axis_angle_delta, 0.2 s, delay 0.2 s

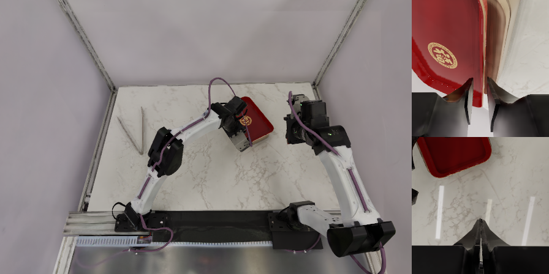R 266 -267 251, 66 10 -75, 14 -99 0, 0. L 404 -84 103, 22 -35 -91, -42 81 -42, 18. Camera -164 13 974, 51 3 -86, 0 -100 -3

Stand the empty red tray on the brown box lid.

right position: 0.0 0.0 0.0; rotation: -0.15 0.78 -0.61 0.1
left position: -2.1 2.7 5.1; rotation: -0.70 -0.72 0.02 1.8; gripper: 2.7
